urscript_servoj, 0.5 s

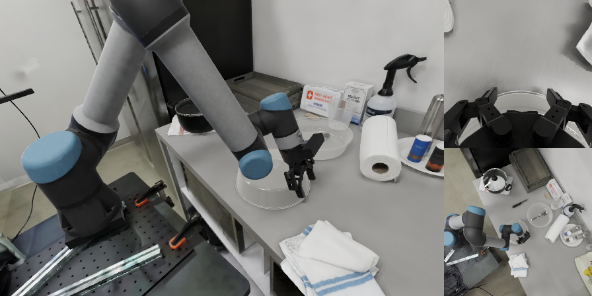R joints -207 -48 113 -173 -105 37, 586 -217 33, 16 -37 -92, -92 -40 0, 85. Camera 164 -550 545, 35 75 -56, 87 -49 -12
servoj([-3.6096, -0.8452, 1.9696, -3.0139, -1.8320, 0.6488])
rq_move(1)

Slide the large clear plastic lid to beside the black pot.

servoj([-3.5569, -0.8837, 2.0478, -3.0389, -1.8580, 0.7290])
